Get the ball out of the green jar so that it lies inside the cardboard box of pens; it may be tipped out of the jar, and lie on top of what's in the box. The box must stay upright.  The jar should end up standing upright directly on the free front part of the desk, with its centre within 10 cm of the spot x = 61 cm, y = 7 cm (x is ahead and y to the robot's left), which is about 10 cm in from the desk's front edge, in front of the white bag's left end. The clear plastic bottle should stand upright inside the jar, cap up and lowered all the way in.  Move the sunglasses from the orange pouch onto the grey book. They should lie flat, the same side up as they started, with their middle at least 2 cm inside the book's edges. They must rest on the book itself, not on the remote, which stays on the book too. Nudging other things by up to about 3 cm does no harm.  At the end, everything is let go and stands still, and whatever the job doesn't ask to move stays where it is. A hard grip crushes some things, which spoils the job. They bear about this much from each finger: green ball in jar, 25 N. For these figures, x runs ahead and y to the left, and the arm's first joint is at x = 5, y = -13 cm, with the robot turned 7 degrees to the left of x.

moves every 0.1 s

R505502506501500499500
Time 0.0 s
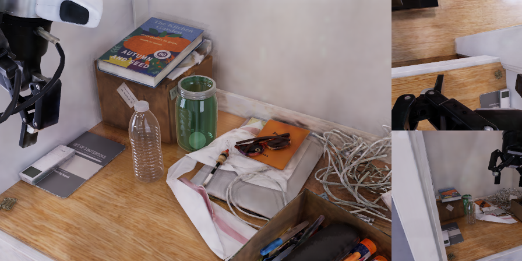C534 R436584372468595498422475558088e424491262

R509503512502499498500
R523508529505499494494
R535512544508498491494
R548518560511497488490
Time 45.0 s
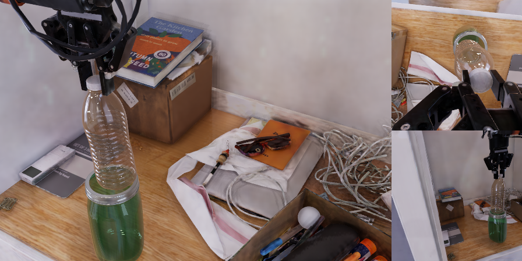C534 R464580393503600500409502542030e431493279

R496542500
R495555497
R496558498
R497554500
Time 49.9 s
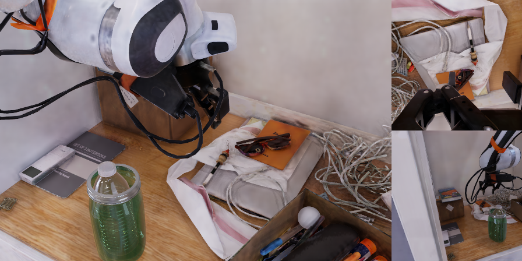C534 R504618431522592531429493570062e438514316

R560554570512515491500
R553552564511513492505
R547550559509511493505
R535540549507508494500
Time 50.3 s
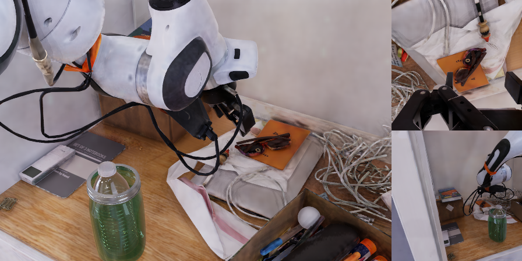C534 R519631446532587537439489578067e443532329

R525531541505506495500
R513520530503503496500
R505512522502501497500
R501508516
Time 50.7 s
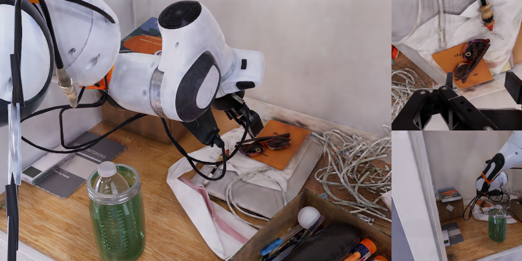C534 R524636452535585539441488580067e445542334

R499506512
R498507510
R498509509
R498509507
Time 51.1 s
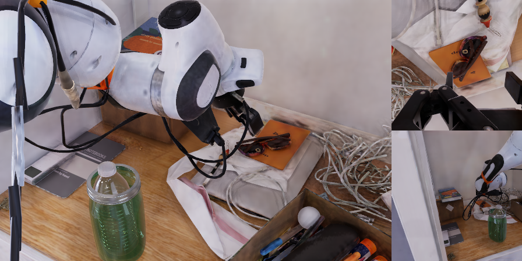C534 R524636454536584540441487580067e445543334

R498508505
R498504503
hold
R499498499
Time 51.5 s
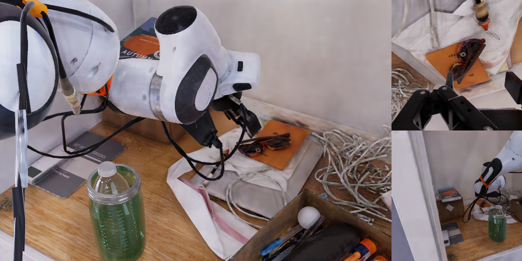C534 R524638455537584540441488580067e445546335

R500498497
R500499497
R499499497
R498500497
R498500497
R498500497
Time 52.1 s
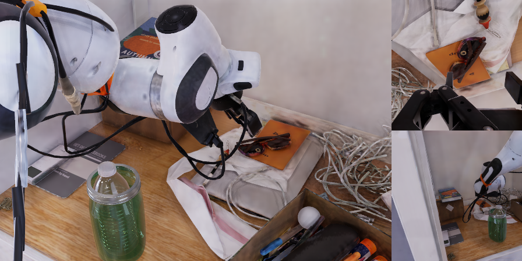C534 R524638455537584540441488580067e444546336

R498499497
R498499498
R498499498
R499499498
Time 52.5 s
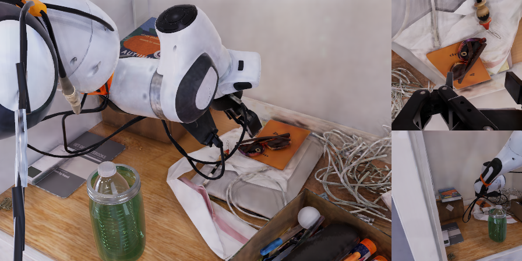C534 R524638455537584540441488580067e444546335

R499499498
R499499498
R499500498
R499501498
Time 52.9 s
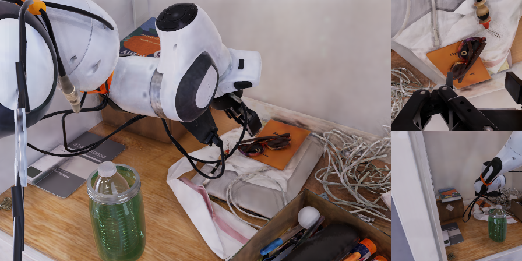C534 R524637455537584539441488580067e444545335

R499501499
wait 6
R501503501500501500500
R502507502
R505516506499503499500
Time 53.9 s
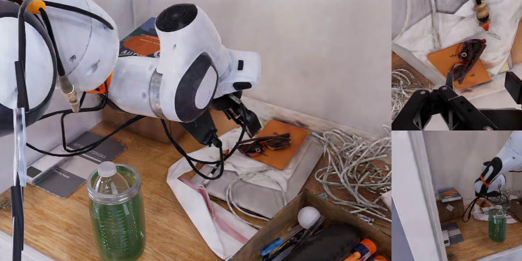C534 R524638454536585539441488580067e444546335

R508525509498505499500
R512534515498507498500
R516539520499507496500
R518540524499506495495
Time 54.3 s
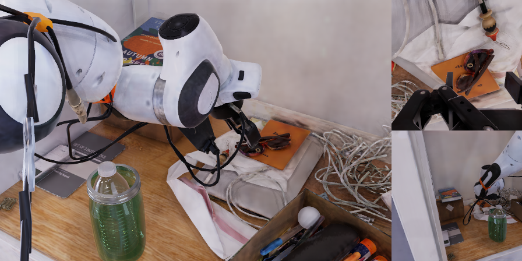C534 R525645454537586534446490584066e445552337

R518540525500504495495
R516536524501502496500
R514531522501501496500
R511525518501500496500
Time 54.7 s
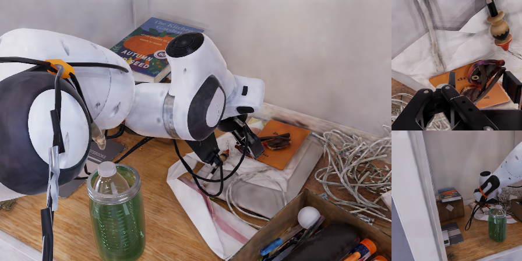C534 R529655458539586533449491585062e449565338

R507520516501500496500
R504515514501500496500
R502512512501500496500
R501509510500500497500
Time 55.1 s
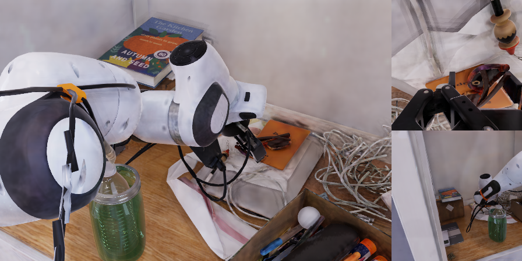C534 R530658459539586533449490585062e451572338

R500507509500500497500
R500506508500500497500
R500506507500500497500
R500507506500500497460
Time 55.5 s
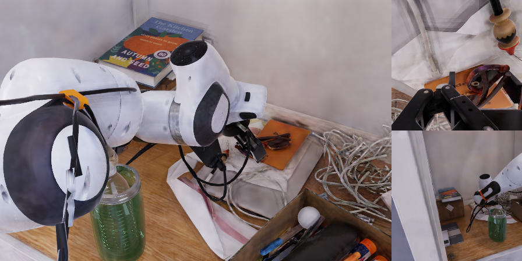C534 R530659460539586533449491586060e452574338

R499505506500500497460
R499501507501499497460
R498496508501499498460
R497498508502499499460
